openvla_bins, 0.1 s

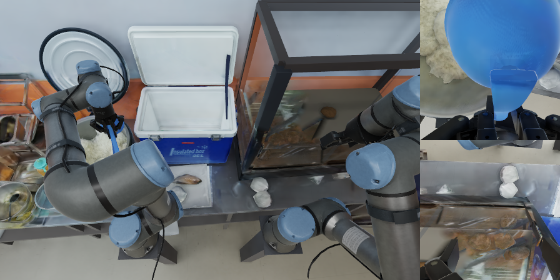R 404 20 713, -3 37 93, -99 10 -8, 87. L -425 -22 965, -2 74 67, 95 -19 24, 21. Camera 1234, 2 -54 -84

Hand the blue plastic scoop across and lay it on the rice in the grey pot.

128 128 128 128 128 128 254 120 129 128 126 131 130 1
